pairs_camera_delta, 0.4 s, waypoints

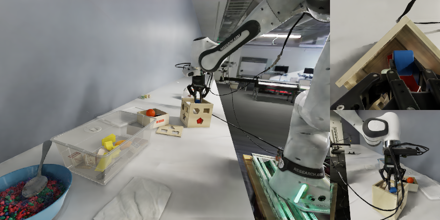R 199 -59 960, 9 84 54, 86 21 -46, 29. Camera 354, 8 -95 -30

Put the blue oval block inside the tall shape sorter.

position x=-6 y=+60 z=+20 rotation rx=+0.1 ry=+0.4 rz=+0.4 grip=-29
